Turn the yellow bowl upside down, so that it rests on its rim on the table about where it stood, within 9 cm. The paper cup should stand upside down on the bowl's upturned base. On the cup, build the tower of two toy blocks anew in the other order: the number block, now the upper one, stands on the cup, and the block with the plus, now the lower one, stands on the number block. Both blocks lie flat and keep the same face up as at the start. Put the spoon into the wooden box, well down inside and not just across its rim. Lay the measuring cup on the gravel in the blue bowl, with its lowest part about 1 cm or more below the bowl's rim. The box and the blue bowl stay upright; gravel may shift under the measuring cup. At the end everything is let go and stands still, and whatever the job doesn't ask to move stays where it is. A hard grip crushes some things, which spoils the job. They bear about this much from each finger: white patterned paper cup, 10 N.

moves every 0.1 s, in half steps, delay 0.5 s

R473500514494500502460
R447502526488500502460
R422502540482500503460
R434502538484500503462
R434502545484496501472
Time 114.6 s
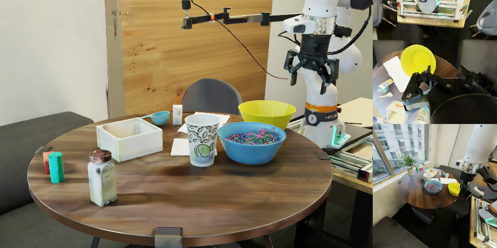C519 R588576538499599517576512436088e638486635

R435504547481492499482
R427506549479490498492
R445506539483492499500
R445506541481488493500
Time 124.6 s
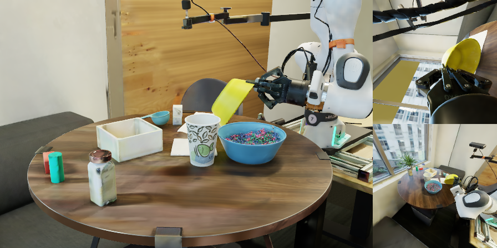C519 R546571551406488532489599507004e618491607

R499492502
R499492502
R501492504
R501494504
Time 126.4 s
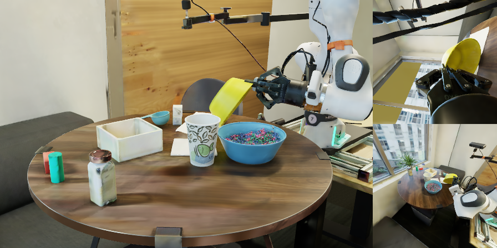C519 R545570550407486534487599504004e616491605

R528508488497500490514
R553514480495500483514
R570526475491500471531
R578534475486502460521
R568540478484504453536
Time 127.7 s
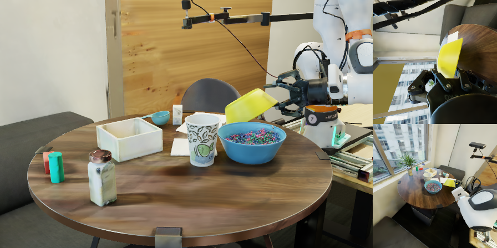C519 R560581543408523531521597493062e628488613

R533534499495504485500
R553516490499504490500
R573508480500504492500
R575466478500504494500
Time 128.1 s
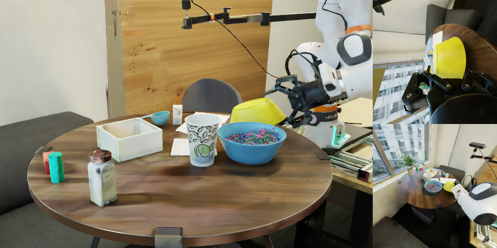C519 R560592543415544529542590485088e632487616

R567426480501506496500
R545380489501506498500
R530350497501506498500
R504380493514494498500
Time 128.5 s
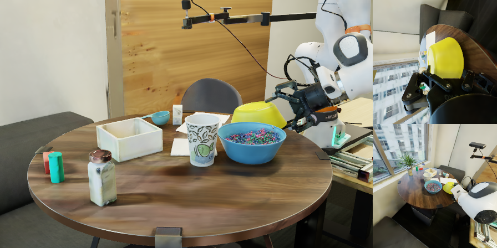C519 R565596542417549527546587484088e633487617

R484422488524484497500
R472468481534476494500
R460498472539472492500
R456508457541468492500
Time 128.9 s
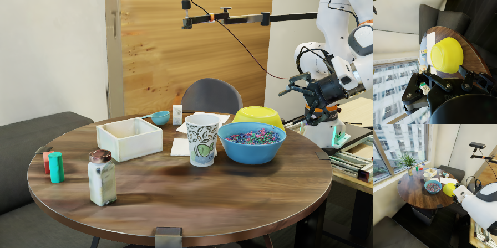C519 R572583538418550527547587484088e639487621

R454514449541466492500
R454518445541466492500
R455518440541466492500
R455518438541466492500
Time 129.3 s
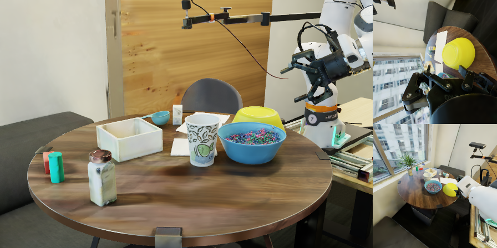C519 R570571536414546524547588500088e644487627

R452518437539466492500
R452518437539466492500
R452520437540466494500
R452522437540466494500
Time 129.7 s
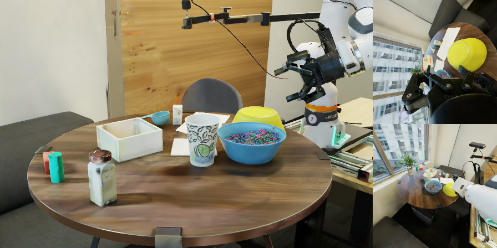C519 R564571531411542517545585527088e641487625

R452524435540468494500
R450526436540468494500
R450526436540468494500
R447528434540468494500
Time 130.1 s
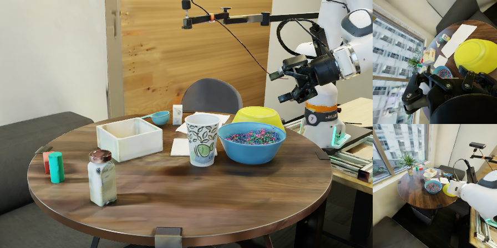C519 R558571523408539508538577552088e637487622

R448530436540466494500
R446532437540466494500
R444534437540468494500
R444536439540468494500
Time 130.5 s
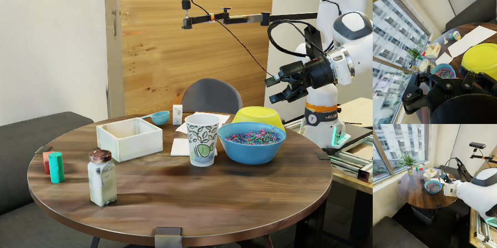C519 R552571516407538499526564573088e632487619

R442538438538468495500
R441542440538468495500
R439544443538468495500
R441546449536470495500
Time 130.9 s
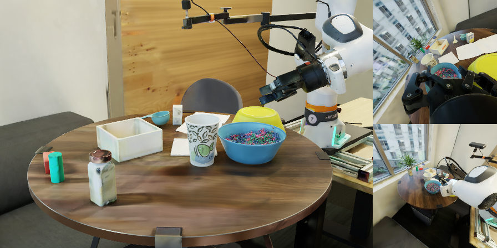C519 R546573509408538491510546588088e627487616

R445546454532474495500
R451542460528480496500
R463536467517488495500
R469532472513490494500
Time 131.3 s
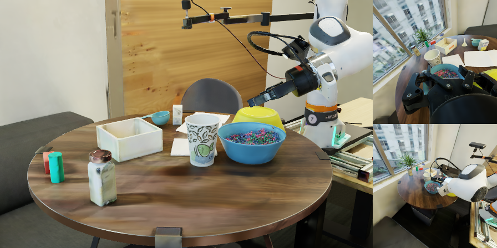C519 R539576502410540483494527596088e621489613

R472530475511490495500
R470530478511490495500
R467530481511492495500
R468530482511492495500
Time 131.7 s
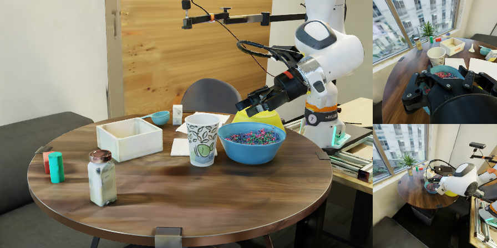C519 R534579498412542479481511598088e616490610

R467532481508492493500
R472530481507494494500
R475526485502498493500
R480522487500500494500
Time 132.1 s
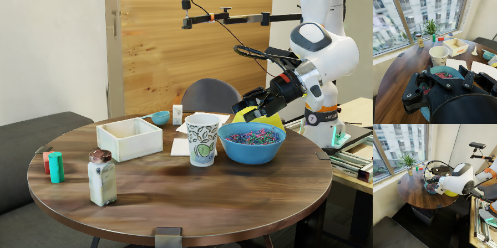C519 R532581497413543477476503597088e613491609

R484520488498502494500
R484518488498502494500
R485518490498502492500
R486518489498502494500
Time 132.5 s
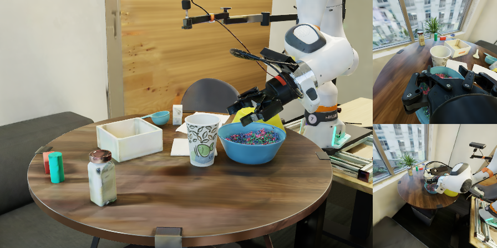C519 R530582496414545475472498596088e611491609

R489514493
R496510495
R503502495
R506498498
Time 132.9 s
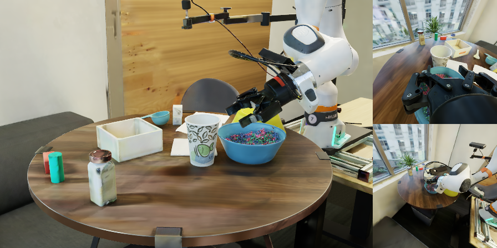C519 R529583495414545475471498596088e610492608

R504494501
R503494503
R500496506
R498496507
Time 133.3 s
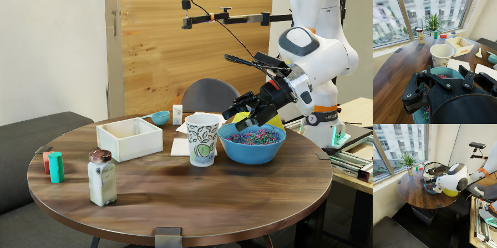C519 R527586494415547476472499596088e607493607

R500496506
R500496506
R502496506
R502496506
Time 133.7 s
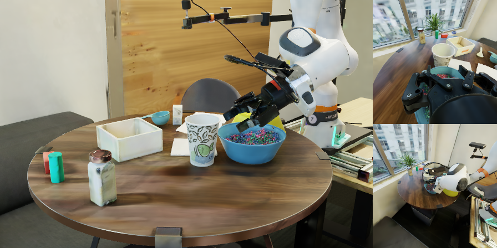C519 R527585493415547475472500596088e607493607

R502496506
R502498506
R502500506
R502502506
R502502506
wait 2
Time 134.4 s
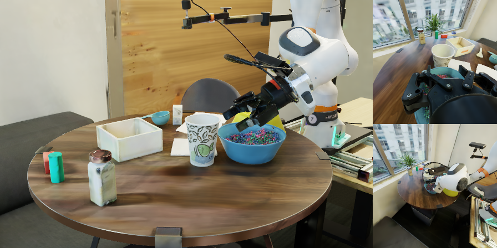C519 R527585493415547475472500596088e607493607

hold
hold
hold
R474512491
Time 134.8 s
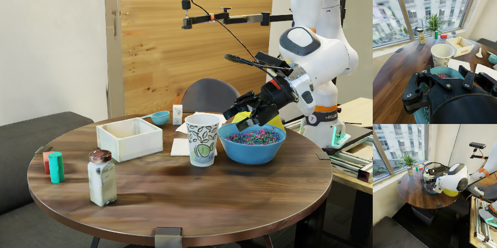C519 R527585494415547476472499596088e607493607

R447524484
R433530478
R422542469
R417550460
R427550457496498495500
R436548459496498495500
R449538463496498495500
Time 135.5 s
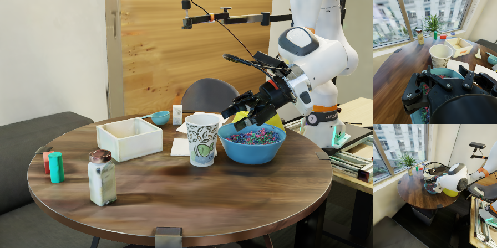C519 R524585495414546477472498596088e606494606

R463530465497498497500
R472524471
R480518475
R484516480498496499494
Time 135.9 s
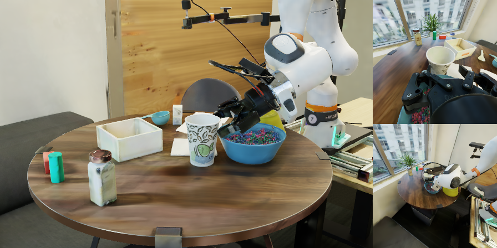C519 R514590493414546477473498596088e599497603

R486514481498496499494
R489514483498498499495
R489514483
R489514483
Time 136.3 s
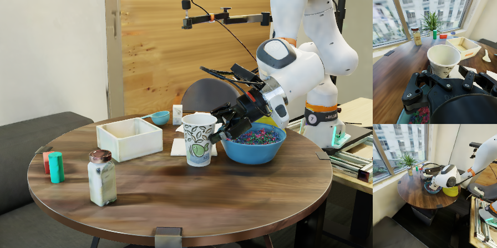C519 R511592491414546477473498596088e596500601

R491514484
R494512487
R497508490
R500502494
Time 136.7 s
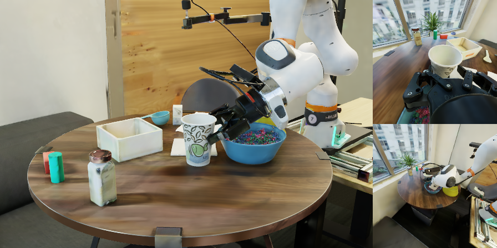C519 R510592491414546477473498596082e595500601

R503498497
R504446501
R505398503
R504352505
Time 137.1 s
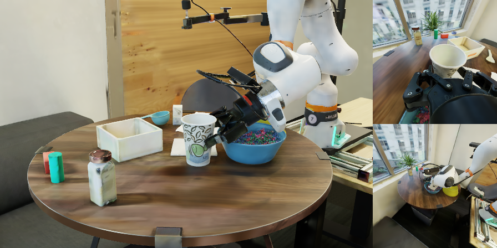C519 R509594489415547477473499596082e593502600

R506326513
R508340519
R509368524506498498500
R509424524466520485500
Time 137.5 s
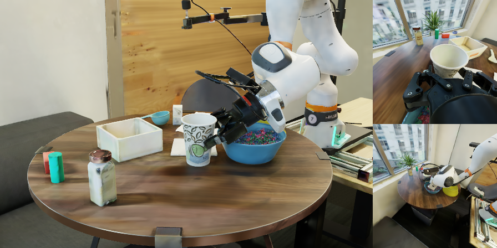C519 R508591487415546475472501596082e594501601

R507468525427542474500
R504496522400558465500
R506510519418550468500
R506510519409554467500
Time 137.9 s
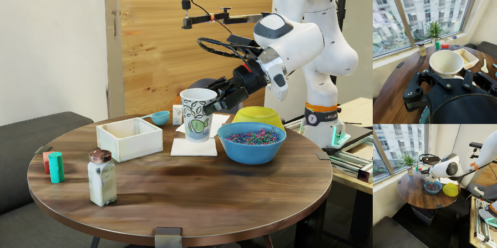C519 R508567486414545474472503596082e601496605

R505510517399558463500
R505508517418548470500
R505508517409552469500
R505508517400558467500
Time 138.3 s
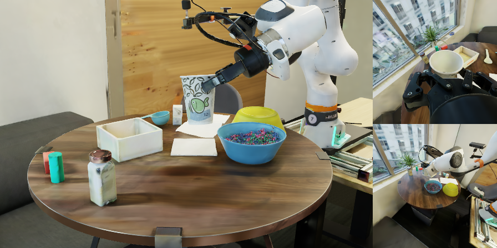C519 R509561487414545474494541591082e604494607

R507506517419548472500
R506506515409552469500
R506506515400556467500
R507504517421548473500
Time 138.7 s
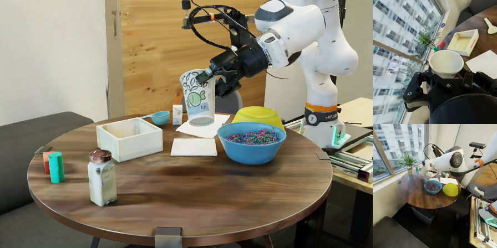C519 R508562487415546474522575562082e604494607

R507504517412552470500
R509504516403558468500
R509502516421548473500
R509502516410552472500
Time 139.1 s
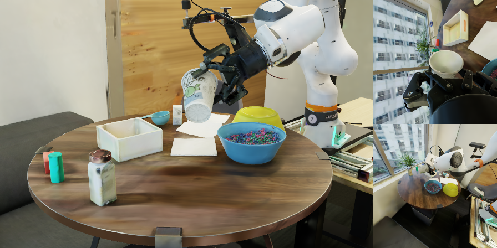C519 R508562487415546474545589512082e604494607

R522504539423546479500
R535504563429540486500
R551508587442536494500
R560510605450532500500
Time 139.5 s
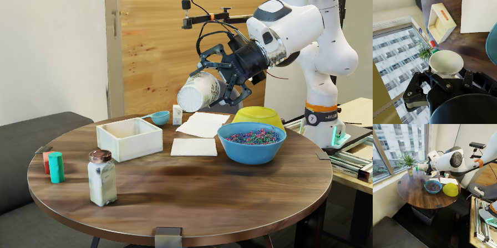C519 R508562487416547474554575460082e604494607

R552504591468524503500
R552504597470524505500
R554504603471528507500
R545502595477524507500
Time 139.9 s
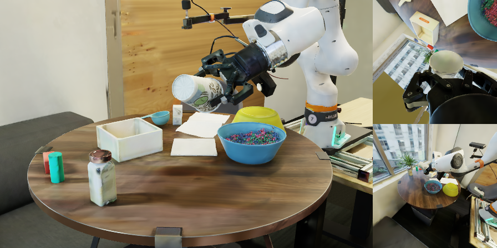C519 R510564489415545473548547426082e606493608

R549504602478526511500
R551502608477528513500
R551502608477528513500
R556502613479528515500
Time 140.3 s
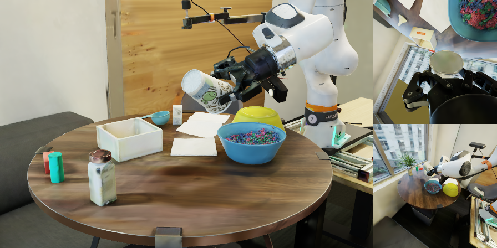C519 R517566498413542474540530413082e614490613

R558500616482528516500
R561500620482530518500
R549498602488524516500
R550498604491524517500
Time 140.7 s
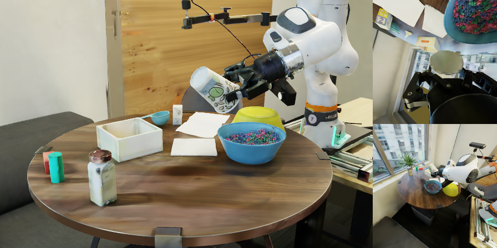C519 R523568508410537479529517406082e622488617

R551500610492526517500
R553502616493528519500
R550500604494524516500
R546500597497520518500
